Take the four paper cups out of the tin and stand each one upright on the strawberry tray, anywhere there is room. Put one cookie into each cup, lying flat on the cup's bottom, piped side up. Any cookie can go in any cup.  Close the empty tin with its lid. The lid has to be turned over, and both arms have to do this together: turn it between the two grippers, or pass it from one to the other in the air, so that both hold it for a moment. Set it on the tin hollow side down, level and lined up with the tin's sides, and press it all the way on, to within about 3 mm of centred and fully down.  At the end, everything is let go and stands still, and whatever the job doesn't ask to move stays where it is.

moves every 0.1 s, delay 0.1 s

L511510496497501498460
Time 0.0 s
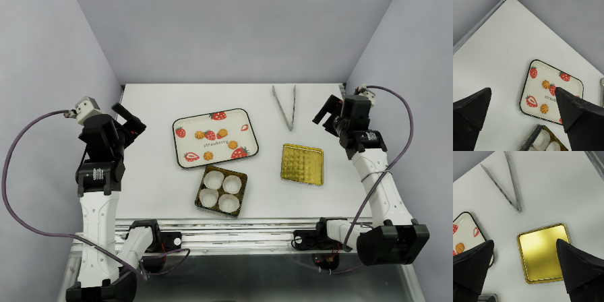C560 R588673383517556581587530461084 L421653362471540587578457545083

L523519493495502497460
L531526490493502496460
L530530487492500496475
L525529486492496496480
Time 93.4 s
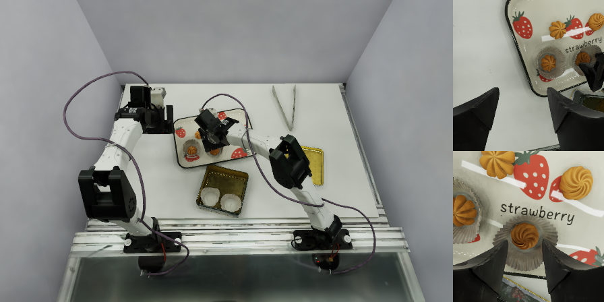C560 R485726391481585548593500537046 L440696389516581556599486493062

R502431472499496510500
R505442455494494511500
R506457442490492510500
R504467436488492510500
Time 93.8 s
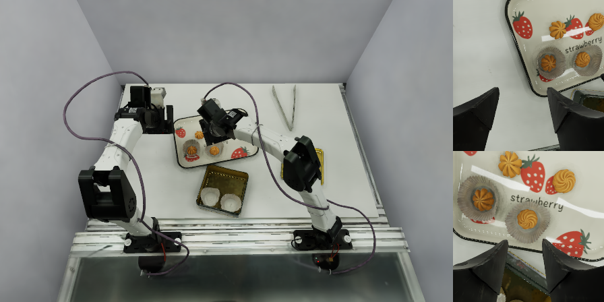C560 R486711388475583549592505538046 L440696389516581556599486493062

R501474439488492511500
R500483441488492511500
R502489441488493512500
R501490442489493513500
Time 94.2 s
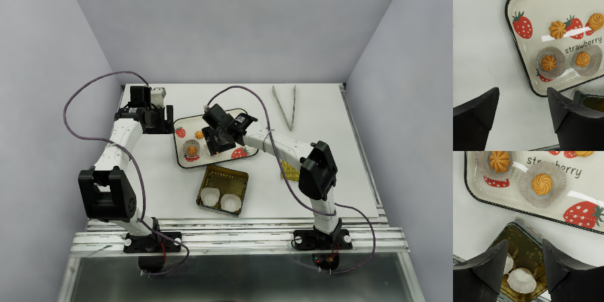C560 R490705370468587537589514544046 L440696389516581556599486493062

R497494445490493514500
R493497450491493515500
R492502455492494515500
R491500467494496513500
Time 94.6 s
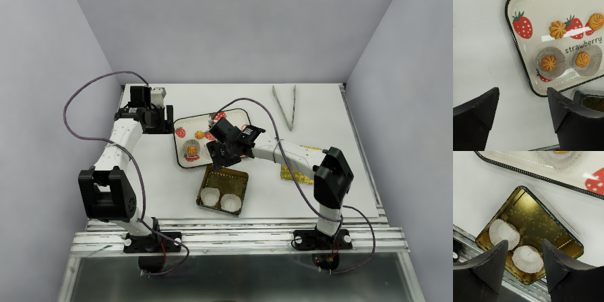C560 R493708355462589525585523547046 L440696389516581556599486493062

R491499473495497512500
R489497479496497512500
R492498479496497511500
R493498480496497510500
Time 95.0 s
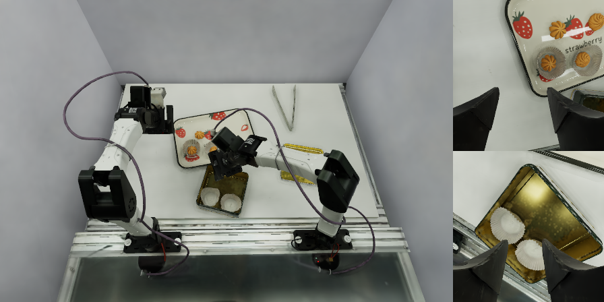C560 R493713348458589520583529547046 L440696389516581556599486493062

R493496482497497509500
R492494484498497509500
R493493485498498509500
R494493485498498509500
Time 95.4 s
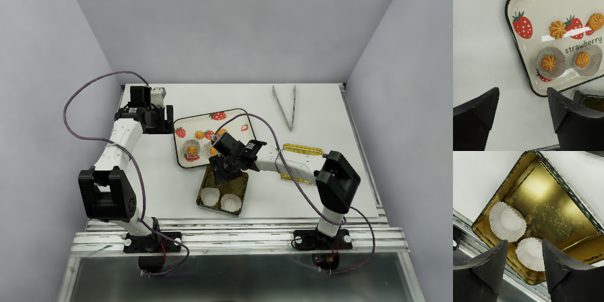C560 R493716345457589517582531547046 L440696389516581556599486493062

R494493485497498508500
R494492485498498508500
R494490487498498508500
R495490489498498507500
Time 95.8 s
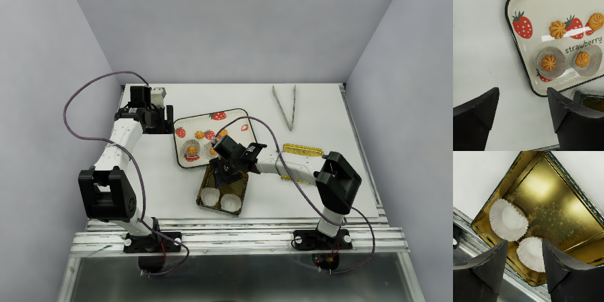C560 R493718343455588515582533547046 L440696389516581556599486493062

R495488491499498507500
R495487492499498507500
R495487492499498507500
R495488492499498507500
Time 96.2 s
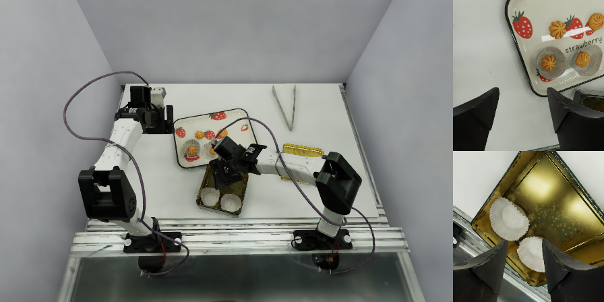C560 R493718342455588514581534547046 L440696389516581556599486493062

R496489493499499506500
R496492495500499504500
R498498497
R499502498
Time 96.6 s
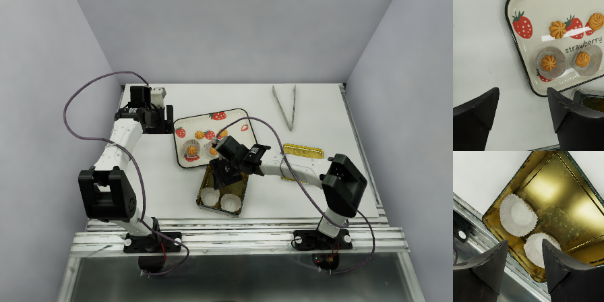C560 R492715340450585514579539548046 L440696389516581556599486493062

R501503500
R501502501
R501502501
R501502501
R501502501
R501502501
R501502501
R501502501
R501502501
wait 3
R502514500499500499475
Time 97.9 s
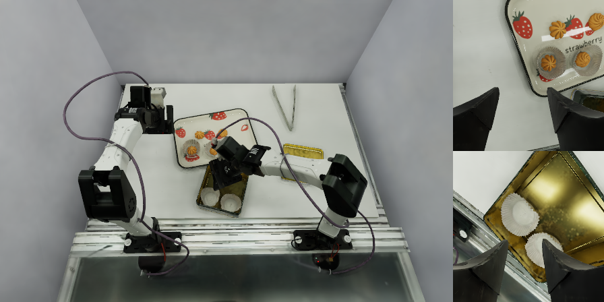C560 R492715340449585513578539548046 L440696389516581556599486493062

R503524500499500499475
R503529500499500499482
R500530501
R495525503
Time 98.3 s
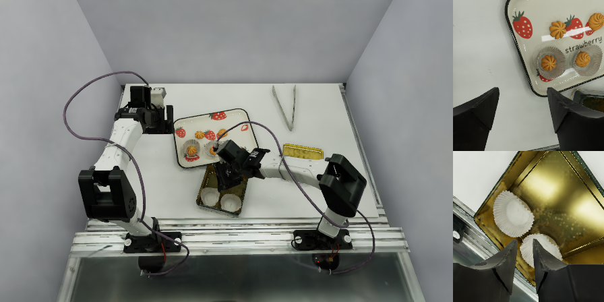C560 R493719339450586512579539548021 L440696389516581556599486493062

R493521505
R494517505
R495515503
R495514501
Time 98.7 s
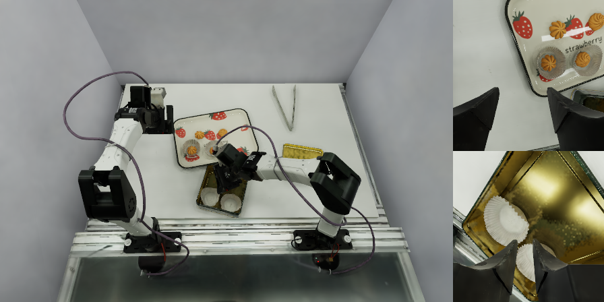C560 R492725339450586512579539548021 L440696389516581556599486493062

R495514500
R496514500
R496515498
R496512498
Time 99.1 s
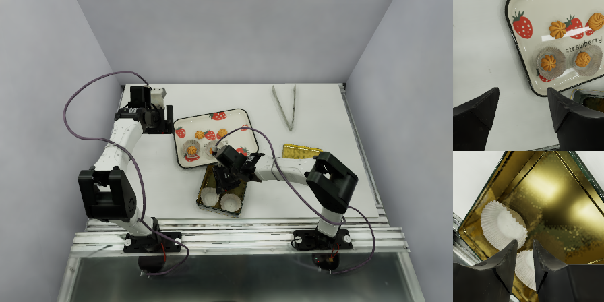C560 R491728340450585513578539548021 L440696389516581556599486493062

R497509498
R497507499
R498506499
R499506499
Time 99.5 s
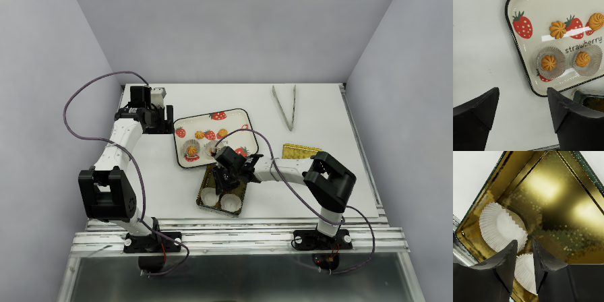C560 R491729340449585513578539549021 L440696389516581556599486493062

R499506498
R500506498
R500504498
R500502500
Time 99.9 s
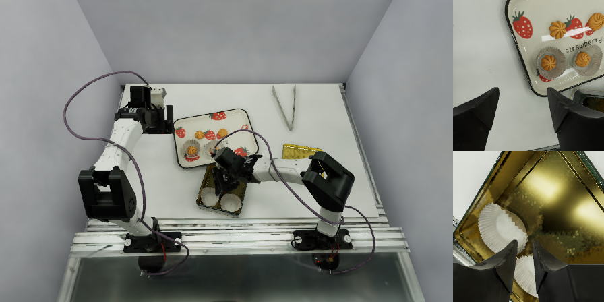C560 R490730339450585512578539548021 L440696389516581556599486493062

hold
hold
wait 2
R500500501501500500479
R500499501501500500479
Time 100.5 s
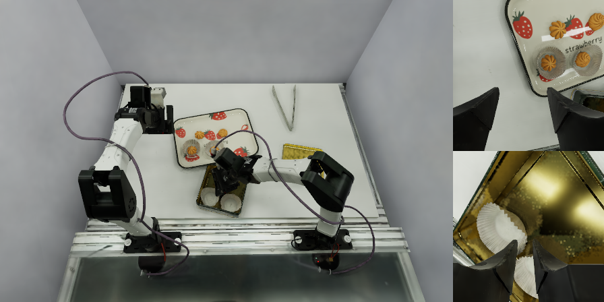C560 R490731339450586512578539548016 L440696389516581556599486493062

R500499501501500500489
hold
hold
hold
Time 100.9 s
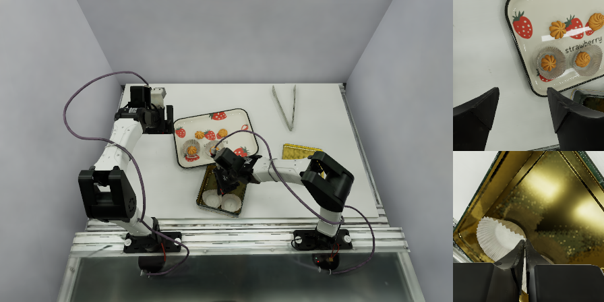C560 R490731339450586512578539548001 L440696389516581556599486493062

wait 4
R501476501501500502499
R501453503503500505499
R503434503503500505499
R502417505504500506499
R509421518503502505499
R522438526500503501499
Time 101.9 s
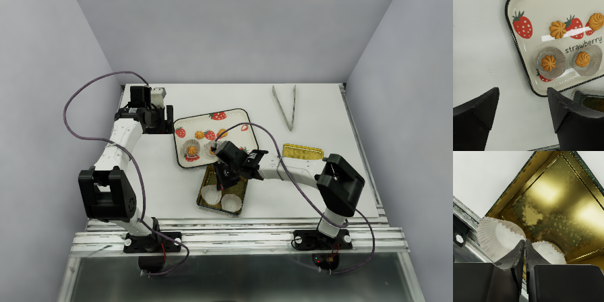C560 R489716340446583515577541549001 L440696389516581556599486493062

R533465534498505497499
R536482536497504496499
R532488533497503497499
R520491520
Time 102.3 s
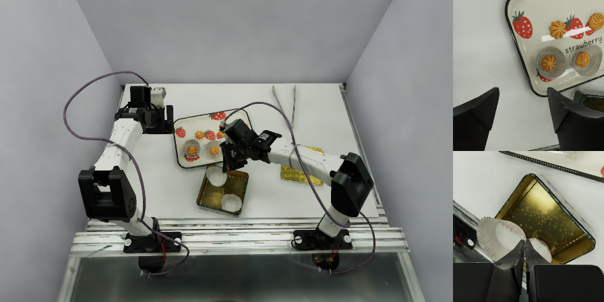C560 R497705353448583521581540543001 L440696389516581556599486493062

R516493523498500500499
R516497526498500500499
R519498534498501500499
R516497528
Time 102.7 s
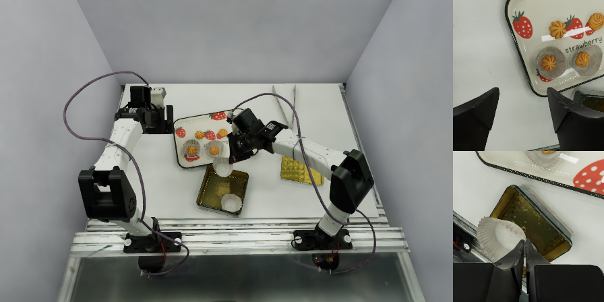C560 R502704362450584523583539540001 L440696389516581556599486493062

R516498528499501501499
R515498527499500502499
R517499534499501502499
R514499528
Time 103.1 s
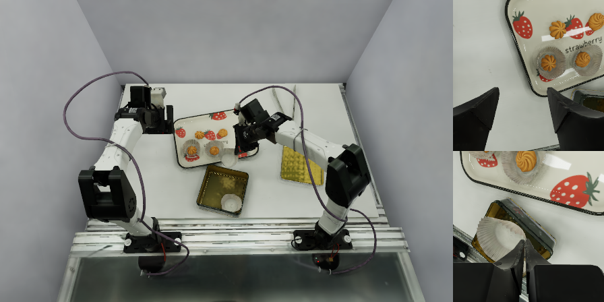C560 R507704370452584525585538537001 L440696389516581556599486493062

R516500529499501502499
R515501529499501502499
R516502535500501503499
R513501528
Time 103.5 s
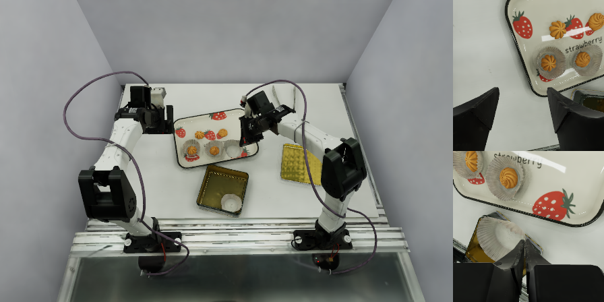C560 R513706382453584528587538532001 L440696389516581556599486493062

R513509525499501502499
R510514525498500502499
R510520530498501502499
R507515526
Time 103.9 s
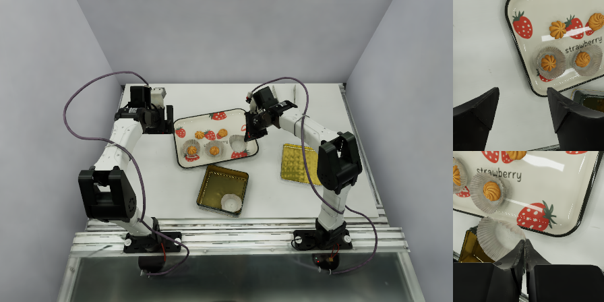C560 R518710388455585528588537528001 L440696389516581556599486493062

R507517521499500502499
R503515516
R500516516501498503499
R501517515500499503499
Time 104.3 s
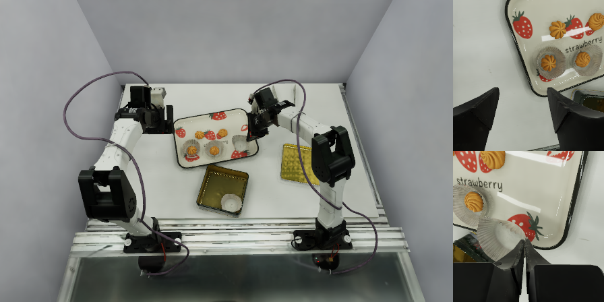C560 R521719394458587527590536525001 L440696389516581556599486493062

R502514512500499503499
R501511509500499503499
R500508507501499504499
R499508504500498504499
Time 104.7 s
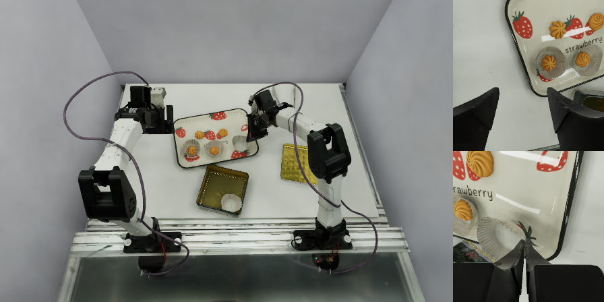C560 R521725397458587527590536524001 L440696389516581556599486493062

R500511502499498503499
R501512501498498503499
R501513500498499502499
R501513500498499502499
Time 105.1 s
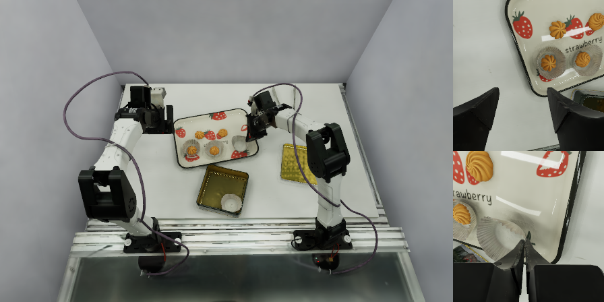C560 R521727398457586528590537525001 L440696389516581556599486493062

R501509500499499502499
R501506500499499503499
R501504500499499503499
R501502500499499503499
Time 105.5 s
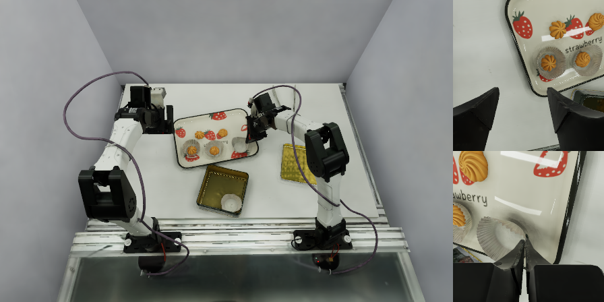C560 R521729398457586527590537525001 L440696389516581556599486493062

R501502500499499502499
R501502500498499502499
R502502499
R501502499
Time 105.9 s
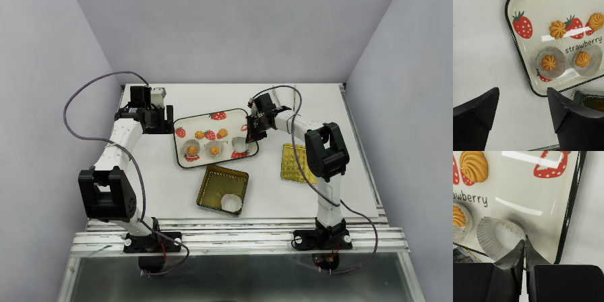C560 R521729398456586527589538525001 L440696389516581556599486493062

hold
hold
hold
hold
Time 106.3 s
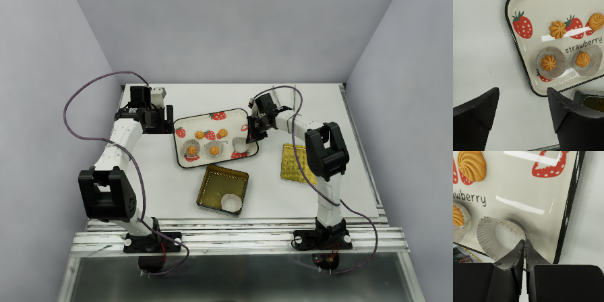C560 R521730398455585526589539525001 L440696389516581556599486493062

hold
R500499500500500500514 L512504508499503502500
R500499500500500500514 L524508515498505504500
R500499500500500500512 L532511521498507505500
L537510527498508506500
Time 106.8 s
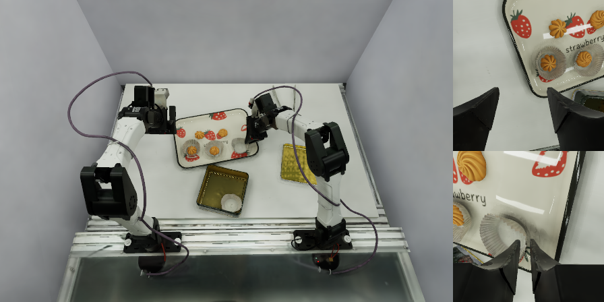C560 R521730398455586526589539525014 L443699390515583553599488490062

L535508529499507506500
L531506530500506506500
R502484502502500501500 L530512526498505506500
R504469503504500501500 L528517523496505506500
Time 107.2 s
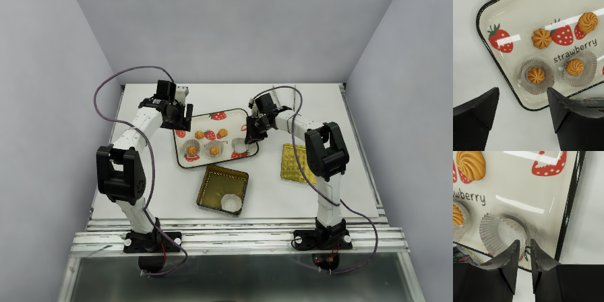C560 R521730398455586526589539525014 L453704397516586549598492481062

R506455504505500502500 L527520521494505507500
R511443502508501502500 L526524518493505507500
R515433499509502502500 L524526515492505507500
R518429495510502501500 L523528513491505507500
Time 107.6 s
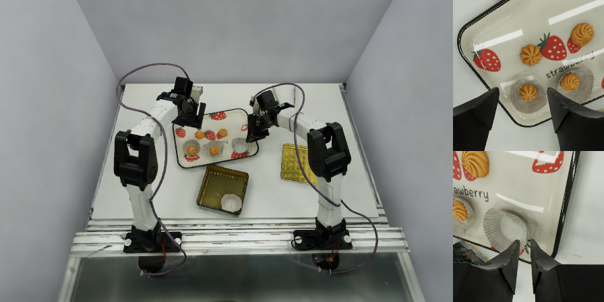C560 R523724397456586526589539525014 L464712406514589543597497475062

R514444496508502501500 L515519508493503506500
R521455493507503498500 L507509503496502504500
R529463491507504496500 L500500497498501503500
R539464487507506494500 L498493498
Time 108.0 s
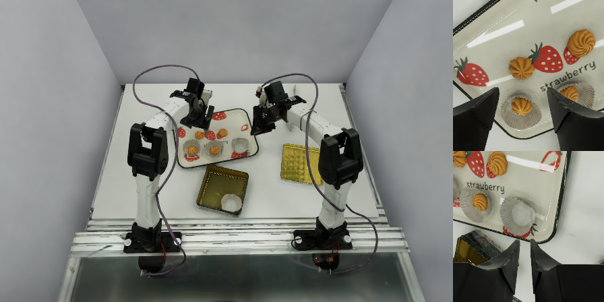C560 R526710396454583531588539526014 L469720409512592537596498472062

R535468489507506495500 L499493499
R538472488507506494500 L499493499
R540478487507506493500 L500493500
R545484483506507491500 L501493501
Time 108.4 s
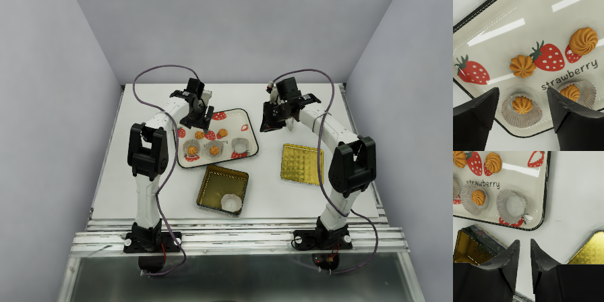C560 R535702394458583537590535524014 L468720408511593536596499472062

R540485486506507492500 L501494501
R536486490507506493500 L501497500
R531490492507505494500
R530496491506505494500
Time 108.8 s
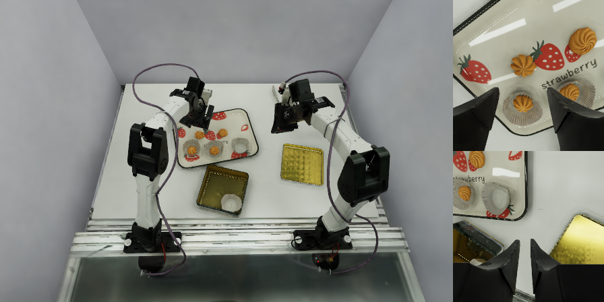C560 R546699390464583542593530521014 L468719408511593536596500472062

R527496493506505494500
R523493496507504495500
R519491500507504496500
R517491501507503496500
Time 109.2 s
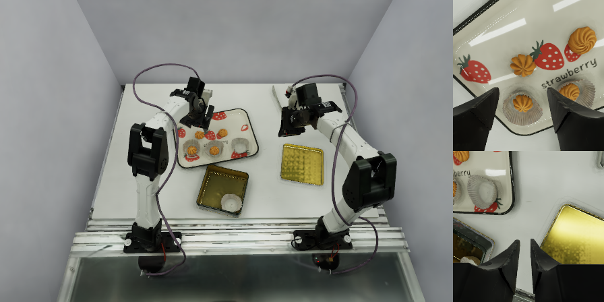C560 R552700387468584543595526518014 L468719408511593536596500472062

R516492501507503496500
R516493500507503496500
R516492500507504497500
R514491501507504497500
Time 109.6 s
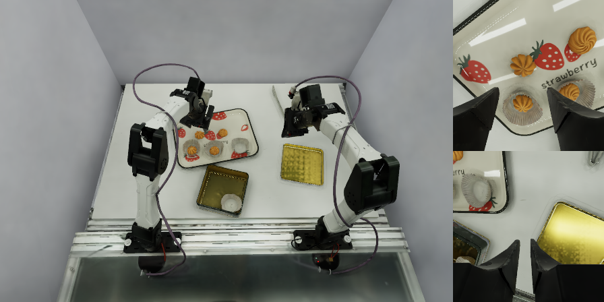C560 R555700387470585544595524518014 L468719408511593536596500472062

R511491502507503497500
R508492503507502498500
R507493503506502498500
R507493503506502498500
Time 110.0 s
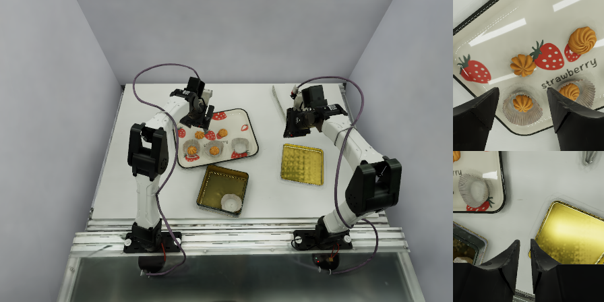C560 R556699386471584546596524518014 L468719408511593536596500472062

R507492503506503498500
R506492503505502498500
R504494503504502499500
R502498503
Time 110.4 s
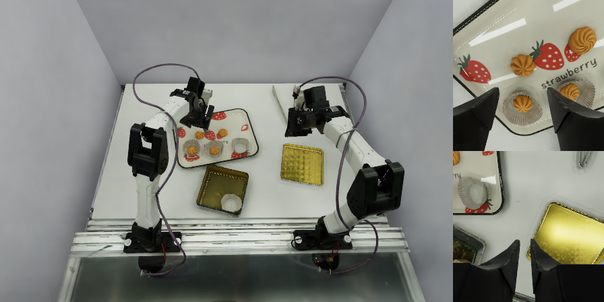C560 R558698386472583549596522517014 L468719408511593536596500472062

R501501501
R500502500
R500502499
R500502499
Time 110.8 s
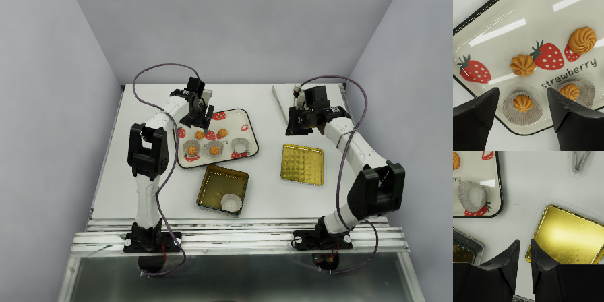C560 R558697387473582551596521517014 L468719408511593536596500472062

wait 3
L500510504
L500520507
L500520507
L500529505
L498537502496500501500
L497539500495500502500
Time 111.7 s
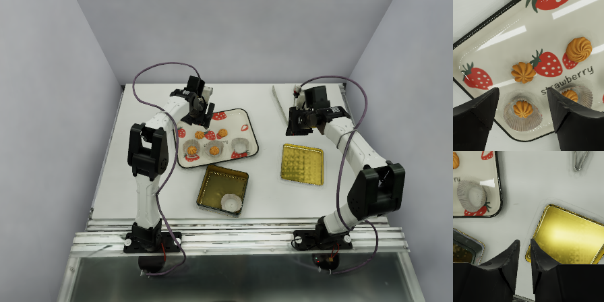C560 R558697387473582551596521517014 L469718412512590541596500472062

L497543498494500502500
L497546497493500502500
L496547496493500502500
L496543495493500502500
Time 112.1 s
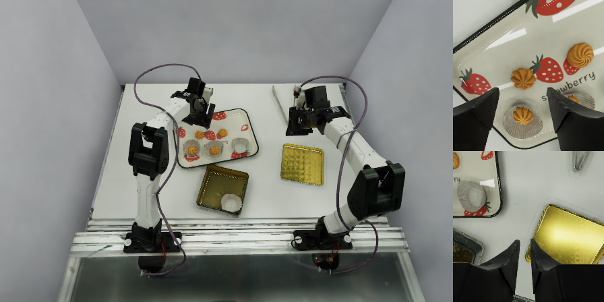C560 R558697387473582551596521517014 L470721413512590542596500472062

L496541495493500502500
L496539495493500502500
L496541495493500502500
L496542494493500502500
